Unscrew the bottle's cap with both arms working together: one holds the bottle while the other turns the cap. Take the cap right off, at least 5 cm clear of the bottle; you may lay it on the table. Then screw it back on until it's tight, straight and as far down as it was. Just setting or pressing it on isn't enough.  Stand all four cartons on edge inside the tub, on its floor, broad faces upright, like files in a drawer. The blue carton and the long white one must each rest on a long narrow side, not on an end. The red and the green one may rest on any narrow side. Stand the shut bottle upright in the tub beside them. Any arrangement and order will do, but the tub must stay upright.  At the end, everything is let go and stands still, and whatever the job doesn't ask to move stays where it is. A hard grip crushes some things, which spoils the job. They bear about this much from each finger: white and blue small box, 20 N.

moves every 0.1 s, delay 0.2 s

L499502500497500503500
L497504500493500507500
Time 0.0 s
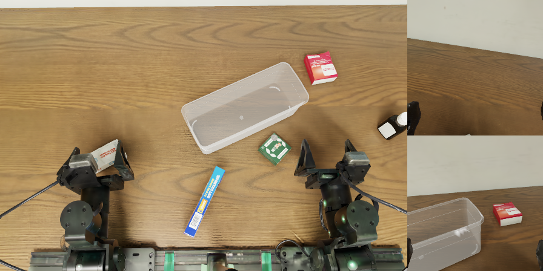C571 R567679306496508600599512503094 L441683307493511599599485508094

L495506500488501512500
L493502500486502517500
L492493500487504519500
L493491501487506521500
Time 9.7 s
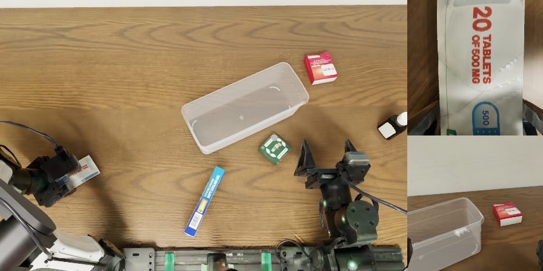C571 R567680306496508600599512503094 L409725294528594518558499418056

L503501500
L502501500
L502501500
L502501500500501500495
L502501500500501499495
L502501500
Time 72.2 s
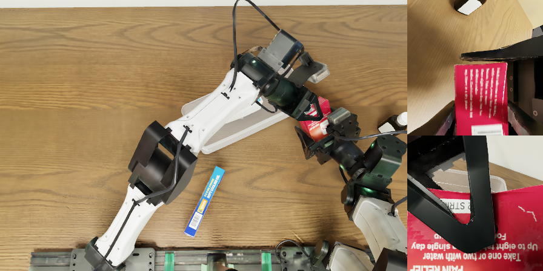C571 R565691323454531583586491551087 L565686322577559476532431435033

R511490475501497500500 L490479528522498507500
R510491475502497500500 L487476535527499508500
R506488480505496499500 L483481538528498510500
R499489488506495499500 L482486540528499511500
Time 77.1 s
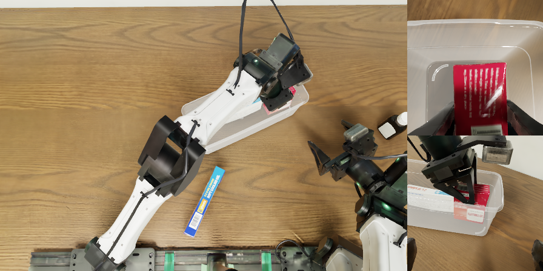C571 R570687313454530583585490551088 L551708346544588519542498409033

L498507493
L496505492
L499501494500500500500
L500503495501500499500
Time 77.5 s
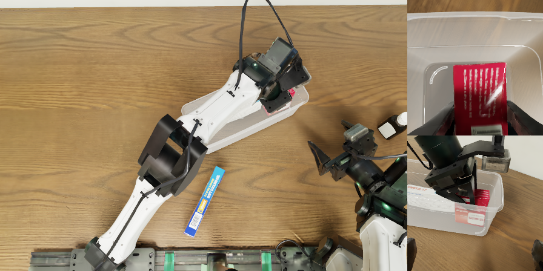C571 R570687313454530583585490551088 L551711347545587520542499409033

L499505495
L497504492499500501514
L495504491498500502511
L496502491499500502505
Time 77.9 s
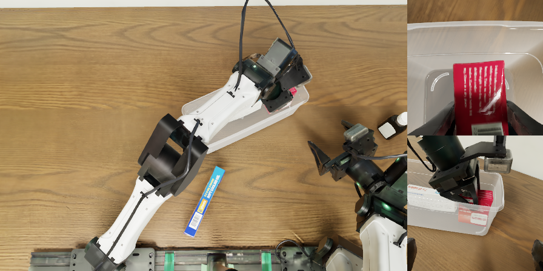C571 R570687313454530583585490551088 L553712348548585522542500409039

L496501492
L496500492
L497499492
L498496494
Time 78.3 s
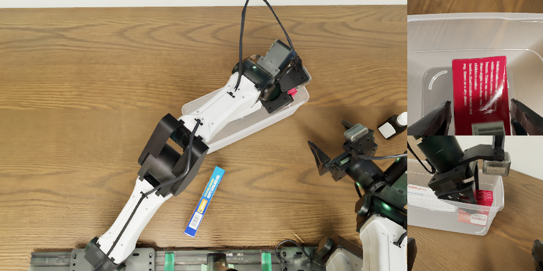C571 R570687313454530583586490551088 L552714347547586521542499409045

L500491496
L501488498
L502488500
L501492500
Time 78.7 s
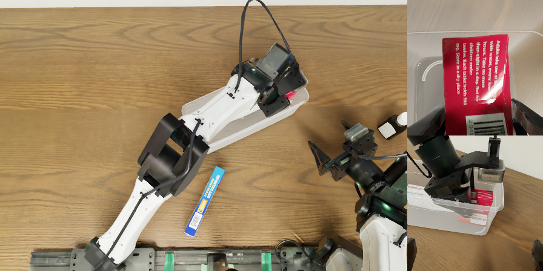C571 R570687313454530583586490551088 L551714346545587520542499409045

hold
L500503499
L500503499
L500503499
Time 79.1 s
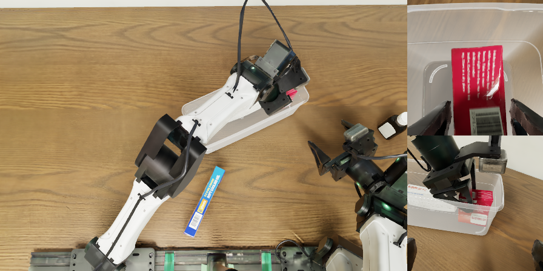C571 R570687313454530583586490551088 L551712346546586521542500409045

L501503499
L500503499
L500503499
L500503499
L500503499
L501503499
L501498500
L501494500500500499500
L501485501502500498500
L502476503504500496500
L502461504506500494500
L502448505507500493500
L498440499506498493500
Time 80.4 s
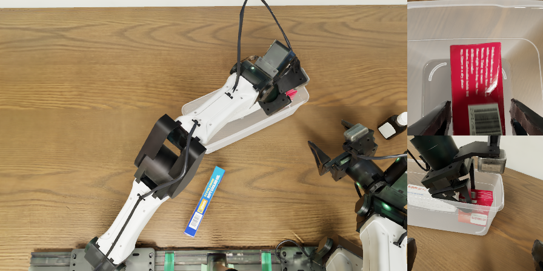C571 R570687313454530583586490551088 L551710346547586522542500409045

L493438493504495493500
L484443477499491497500
L476452463493487500500
L476465459491486502500
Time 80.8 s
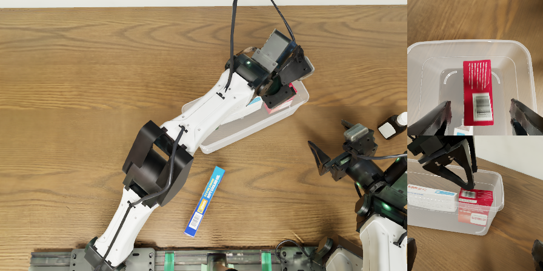C571 R570687313454530583586490551088 L548692344550582527545502411045

L478475463491486502500
L477483467491486503500
L483490479493489502500
L482492479494489502500
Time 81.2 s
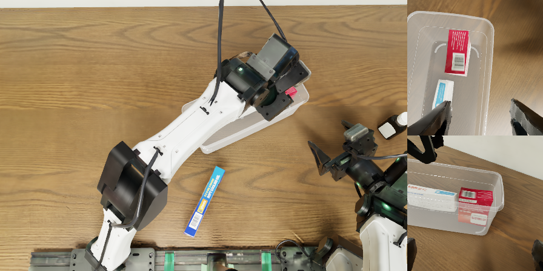C571 R570687313454530583586490551088 L540682329544587524556495417045

L479495474494488503500
L474495467493487504500
L482492476496490502500
L481493477496490502508
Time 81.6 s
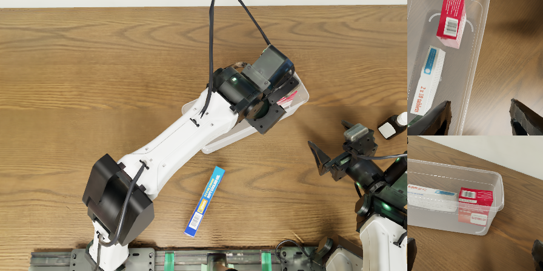C571 R570687313454530583586490551088 L534681320537590521564491424045

L477497474495489504508
L473500467494488505500
L481497476496490503500
L481496477497490503505
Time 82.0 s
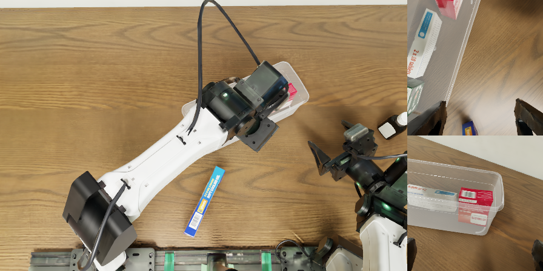C571 R570687313454530583586490551088 L527680310532593519571490431052

L477499474496490504505
L473501468495489506500
L480499477497491504500
L481500478498491504505
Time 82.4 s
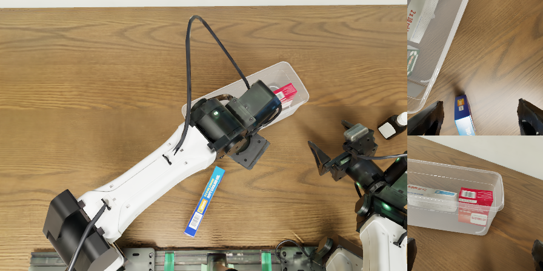C571 R570687313454530583586490551088 L519680300526595517577490437057

L476504475498491505505
L472506469497490506500
L479503478498491504500
L480504480499491505500
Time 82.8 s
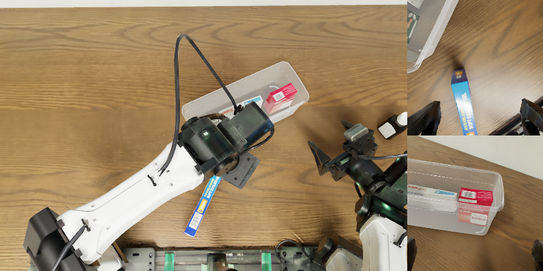C571 R570687313454530583586490551088 L512680291520597515582492443061

L478509480499492506500
L477510478499493506500
L480507483499493505500
L485505489500494504500
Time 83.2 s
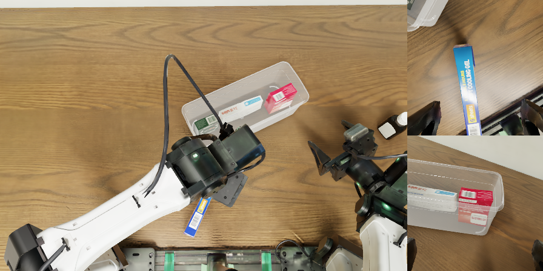C571 R570687313454530583586490551088 L505682283515598514585495448061

L488505491500495504500
L489506492500496504500
L489505492500496503500
L490504494500497503500
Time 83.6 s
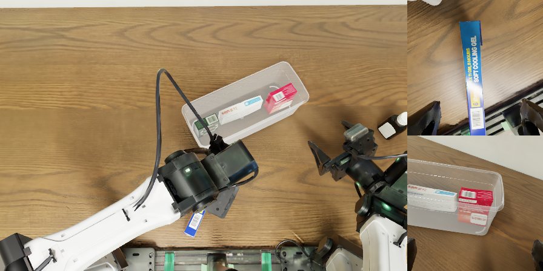C571 R570687313454530583586490551088 L502684279511598514587497452061

L491503494500497503500
L492503495500498503500
L491504495500498504500
L492504496500498503500
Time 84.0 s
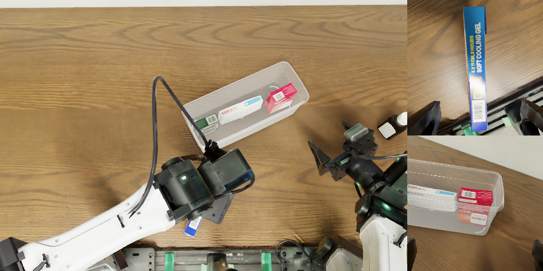C571 R570687313454530583586490551088 L499684276510599514588498453061

L494503498501498503500
L496502499
L497501500
L496501501
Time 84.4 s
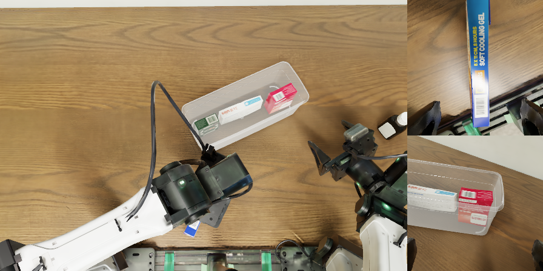C571 R570687313454530583586490551088 L498685275509599514589499454061

L496501501
L496501501
L498501501
hold
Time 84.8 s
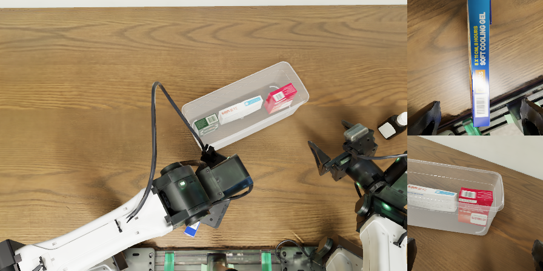C571 R570687313454530583586490551088 L498685275508599514589500455061

hold
hold
hold
hold
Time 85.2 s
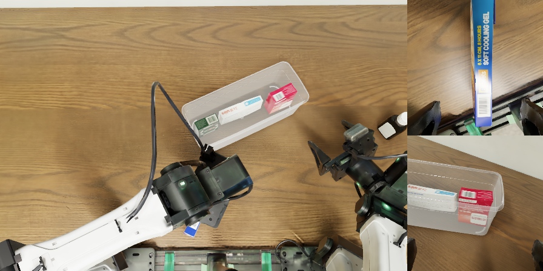C571 R570687313454530583586490551088 L497685275507599515589501455061

L498509499499501501500
L497517498498501503500
L497527498498501503500
L500533499498501503500
L500525498498502503500
L501524499498502502500
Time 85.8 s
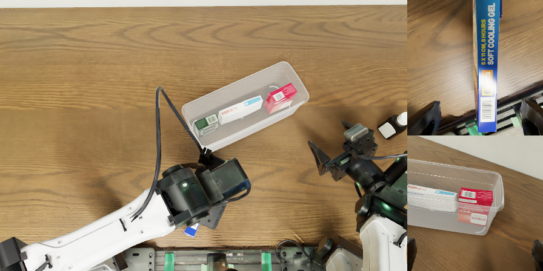C571 R570687313454530583586490551088 L496692275505599514589502455061

L505522502
L503520501
L502519501
L503516502
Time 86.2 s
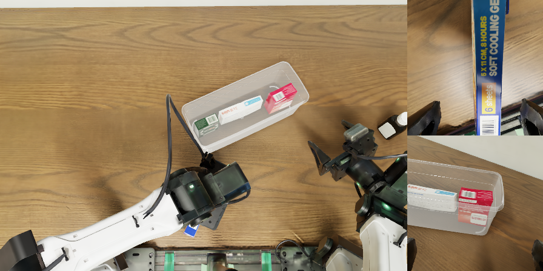C571 R570687313454530583586490551088 L496699275503599513589503455061

L502516502
L501512501
L503509502500502499495
L506507504500502498495
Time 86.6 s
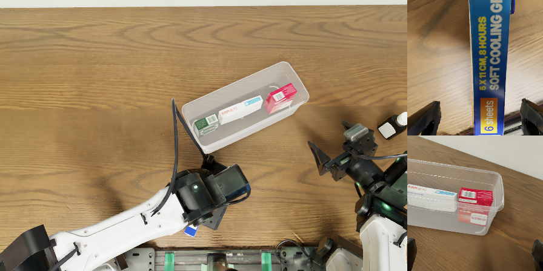C571 R570687313454530583586490551088 L497703275503599513589503455061

L507507504500502498494
L507508504500502498494
L507508504501502498494
L504506502500502499494
